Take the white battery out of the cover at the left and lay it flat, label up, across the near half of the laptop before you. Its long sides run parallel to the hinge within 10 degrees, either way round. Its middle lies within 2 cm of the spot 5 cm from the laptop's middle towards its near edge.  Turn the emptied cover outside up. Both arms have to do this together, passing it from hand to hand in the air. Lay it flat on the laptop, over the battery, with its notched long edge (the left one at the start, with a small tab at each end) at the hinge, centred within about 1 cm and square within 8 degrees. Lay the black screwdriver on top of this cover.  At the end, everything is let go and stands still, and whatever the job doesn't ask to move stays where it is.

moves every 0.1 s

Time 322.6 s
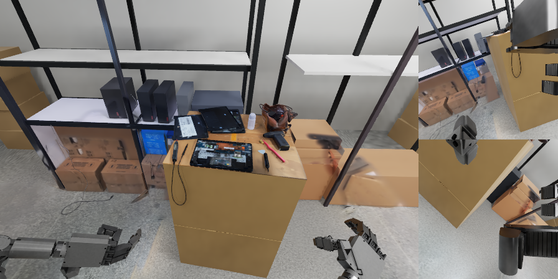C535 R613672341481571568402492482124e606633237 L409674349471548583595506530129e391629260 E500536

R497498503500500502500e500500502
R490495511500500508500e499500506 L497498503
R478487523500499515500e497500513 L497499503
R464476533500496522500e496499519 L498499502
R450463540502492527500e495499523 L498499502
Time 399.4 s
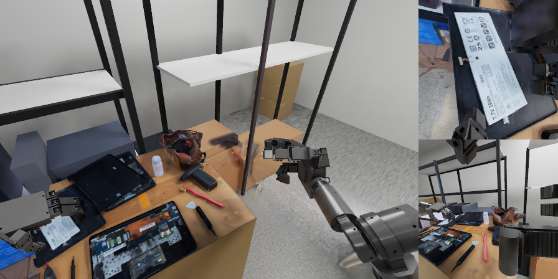C536 R548595363404499530478436427124e603630266 L380652340489599498543507590092e351613241 E500536

L501501499500501499500
L502501499
L502501499
L501501500
L501502500
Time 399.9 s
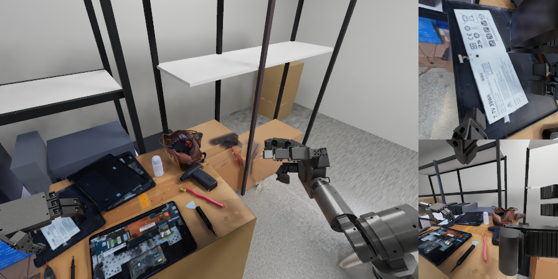C536 R548595363404499530478436427124e603630266 L380653339490599498543506590092e352614241 E500536

L501502499
L502501499
L502501499
hold
hold
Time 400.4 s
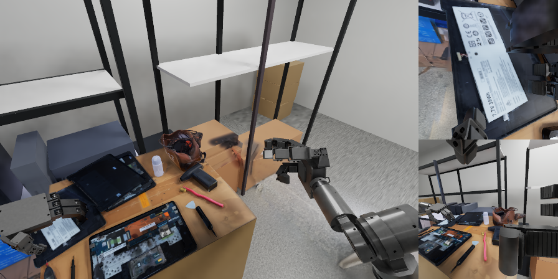C536 R548595363404499530478436427124e603630266 L381654339491600498544506590092e352614240 E500536

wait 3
L500502500
L500503500
L500502500
L500502500
L500503500
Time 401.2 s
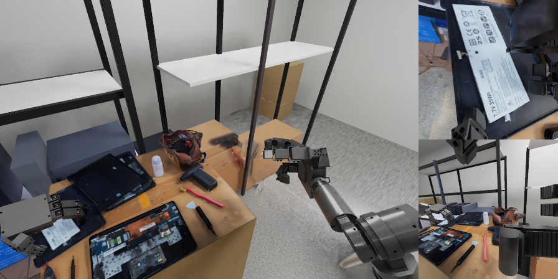C536 R548595363404499530478436427124e603630266 L381655339491600498543506590092e353614240 E500536

L500502500
L501501500500501500496
L500502500
L500503500
hold
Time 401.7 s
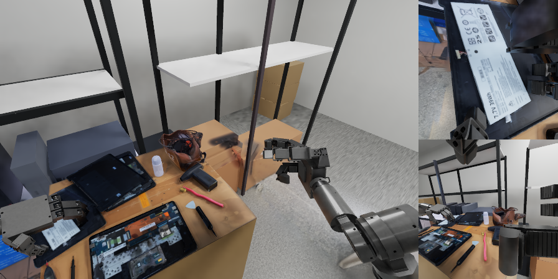C536 R548595363404499530478436427124e603630266 L381656339491600498544506589089e353615241 E500536

L500502500501500499495
L500502500502500499495
L500502499
hold
L500501500500500500494
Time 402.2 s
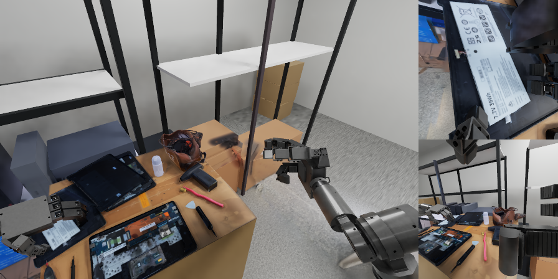C536 R548595363404499530478436427124e603630266 L381656339492600500545503589082e354615241 E500536

L500501500500500500494
hold
hold
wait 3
L500501500500500500495
L500500500500500500495
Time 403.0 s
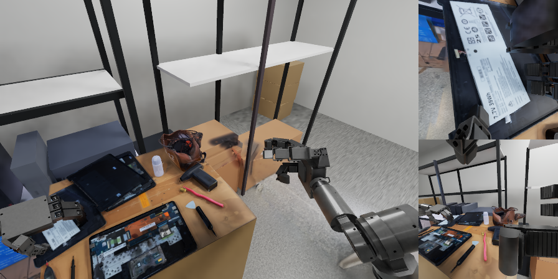C536 R548595363404499530478436427124e603630266 L381656339492600500544503590076e354615241 E500536

hold
hold
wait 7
L500499501498500502500
L501498501496500504500
L500498501495500504500
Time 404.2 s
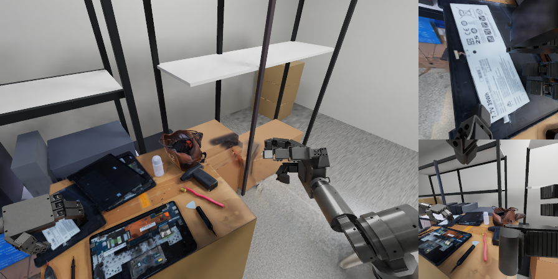C536 R548595363404499530478436427124e603630266 L382655340489599498544507589072e353614241 E500536

L500498501495500504500
L500498502496500504500
L500498502496500504500
L501499499497496502500
L501500497499492501500
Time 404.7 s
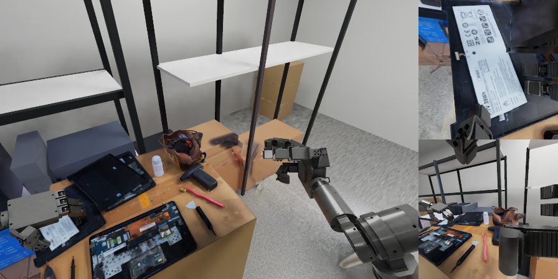C536 R548595363404499530478436427124e603630266 L382654340484598489540517590071e349611242 E500536

L500501497500495501500
L500502497500496500500
L500501497500494500500
L500501498500495500500
L500501498500495500500
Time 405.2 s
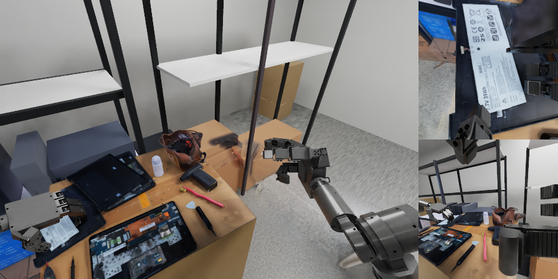C536 R548595363404499530478436427124e603630266 L383654338485598487531517594072e350612236 E500536

L500501497500494500500
L500501497500495500500
L500501498500497500500
L500502499501499500500
L499503499503500499500
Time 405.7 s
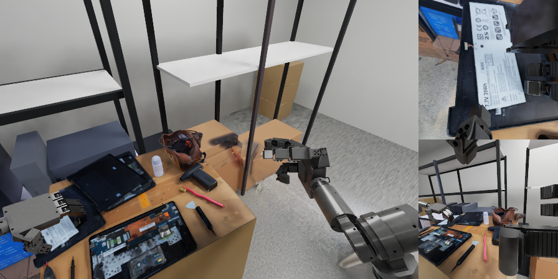C536 R548595363404499530478436427124e603630266 L383654338487598488526515596072e352614232 E500536

L499503499503500498500
L499503499503500498500
L499503499504500498500
L500502499504499498500
L500500499502499499506
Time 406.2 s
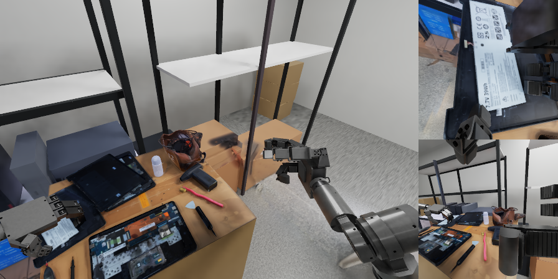C536 R548595363404499530478436427124e603630266 L383655337490599495525508596074e356618230 E500536

L499500499500500500506
L499500500499500500513
L500499500500500500511
L500499500500500500505
hold
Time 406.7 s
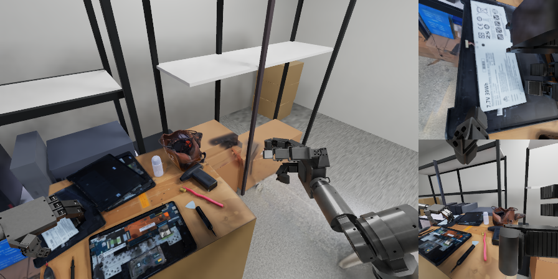C536 R548595363404499530478436427124e603630266 L383655337491599494525508596084e356617229 E500536

hold
hold
L500494500
L500488500
L500487500
L500490500
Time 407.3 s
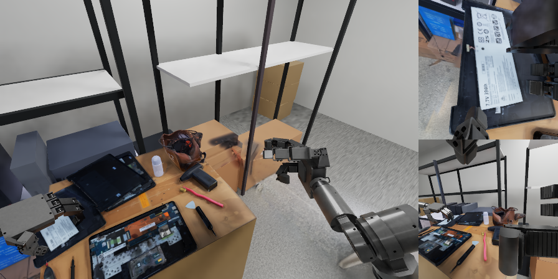C536 R548595363404499530478436427124e603630266 L382651337490599494525509596085e354616229 E500536

L496493502501500501507
L492492505501500501507
L492491506
L490495506501499501506
L489498507501499502506
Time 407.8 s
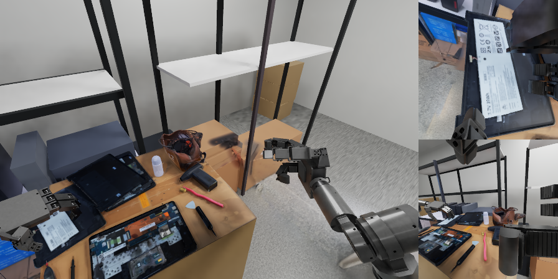C536 R548595363404499529478436427124e603630266 L378649339488599494524508597094e352615231 E500536

L489499507
L489499508501499501500
L491499507
L491499506501500501507
L489498507501500501507
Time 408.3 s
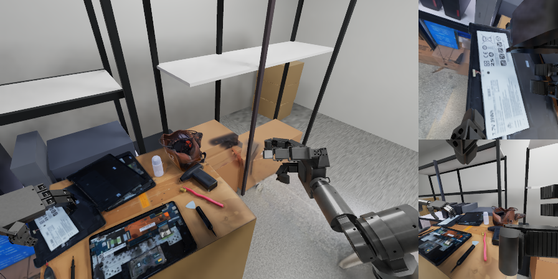C536 R548595363404499530478436427124e603630266 L372648343485599496523507597099e351614234 E500536

L489498507501499501500
L489499507
L491499506501499501500
L491498507501499501506
L489499507501499501506
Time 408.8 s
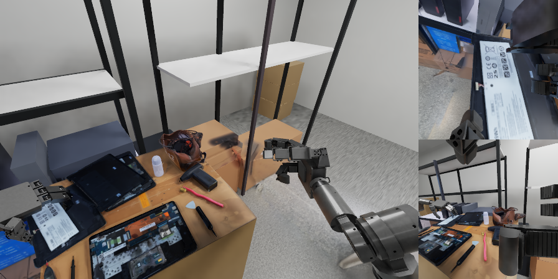C536 R548595363404499530478436427124e603630266 L366648347483598498521506598104e350613237 E500536

L489499507
L489499507501500501500
L491498507
L491498507501499501507
L489499507501499502507
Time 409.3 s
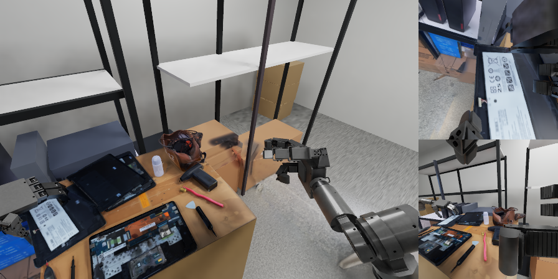C536 R548595363404499530478436427124e603630266 L360648350480598499520505598109e350612241 E500536

L489499507
L489498507501499501500
L491498506
L491499507501499501506
L489499508501499501506
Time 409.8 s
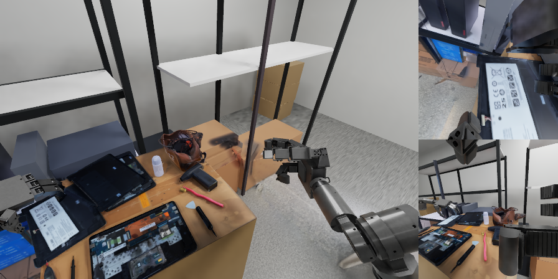C536 R548595363404499530478436427124e603630266 L354648354477597500518504598113e349610245 E500536

L489499507501500501500
L490498507
L491498507501499501500
L491499506501499501506
L492500505501500501506
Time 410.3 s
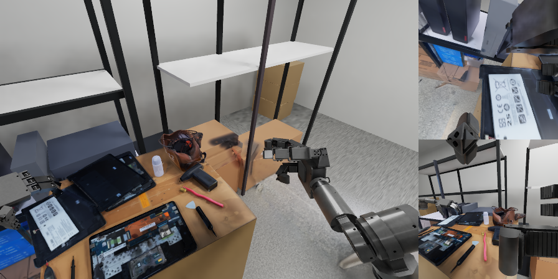C536 R548595363404499529478436427124e603630266 L349647357475597502517503598118e349609249 E500536

L493499505
L493499505500499500500
L493499505
L494499504501500501500
L496499503
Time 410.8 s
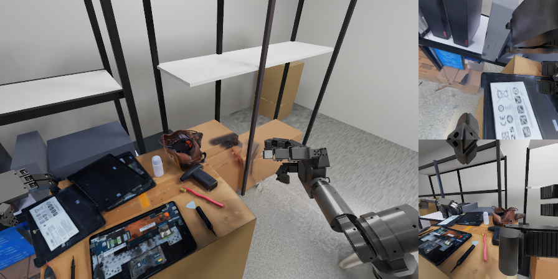C536 R548595363404499529478436427124e603630266 L345647360473596503517502599118e348608252 E500536

L497501503
L497503502
L498503502
L498502502500499500500
L498502502
